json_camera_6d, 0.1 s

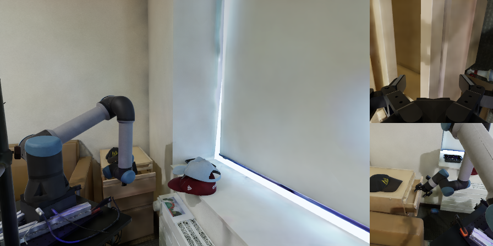R -465 418 1363, -36 67 65, 37 74 -57, 85. Camera 530, 2 -99 -13
{"arm": {"position": [-0.465, 0.418, 1.363], "rotation": [0.859, -0.032, 0.511, 0.366, 0.737, -0.568], "gripper": 0.085}}

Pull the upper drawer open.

{"arm": {"position": [-0.461, 0.443, 1.373], "rotation": [0.875, -0.048, 0.483, 0.374, 0.700, -0.609], "gripper": 0.085}}
